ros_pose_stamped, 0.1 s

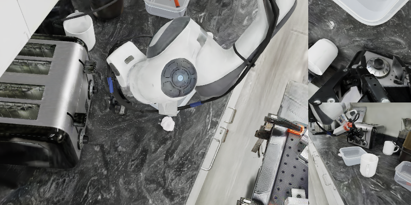R 603 38 78, 57 -24 -78, -24 87 -44, 47. Camera 288 520 963, 19 -47 -86, -92 -38 0
pose: {position: {x: 0.6028, y: 0.0376, z: 0.0784}, orientation: {x: -0.181, y: 0.927, z: -0.184, w: 0.272}}
gripper: {position: 0.0467}

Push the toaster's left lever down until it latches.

pose: {position: {x: 0.5966, y: 0.0769, z: 0.1283}, orientation: {x: -0.168, y: 0.955, z: -0.061, w: 0.236}}
gripper: {position: 0.0459}
